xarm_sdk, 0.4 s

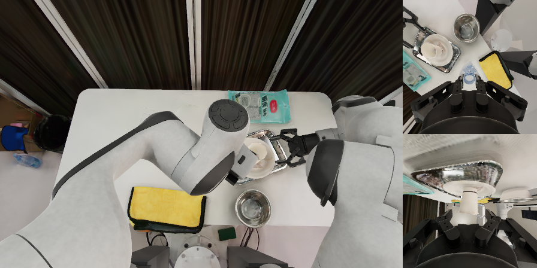R 462 -288 95, -9 93 -35, -100 -10 -2, 85. L 359 -48 242, -1 1 -100, -79 61 2, 27. Camera 189 -5 896, 39 0 -92, 1 -100 1
right.set_servo_cartesian([461.5, -288.1, 94.8, -177.4, 69.5, -82.0])
right.set_gripper_position(846)
left.set_servo_cartesian([359.2, -47.6, 242.0, 179.0, 0.1, -127.8])
left.set_gripper_position(270)

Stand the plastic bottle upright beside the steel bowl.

right.set_servo_cartesian([440.5, -270.6, 158.2, -179.6, 70.0, -83.7])
right.set_gripper_position(850)
left.set_servo_cartesian([364.4, -37.5, 268.9, 179.9, 0.2, -122.0])
left.set_gripper_position(4)
